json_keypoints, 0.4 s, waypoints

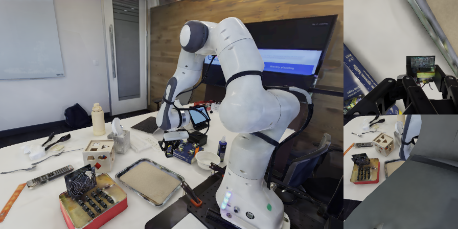R 475 -138 88, -2 1 -100, 45 90 0, 33. Camera -131 487 664, 65 -68 -35, -70 -71 6
{"arm": {"points": [478.0, -139.2, 207.7, 463.3, -162.3, 87.9, 487.1, -114.4, 87.6]}}

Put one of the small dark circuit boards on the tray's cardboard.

{"arm": {"points": [405.9, -53.3, 194.1, 405.4, -62.8, 74.0, 406.1, -42.9, 74.1]}}
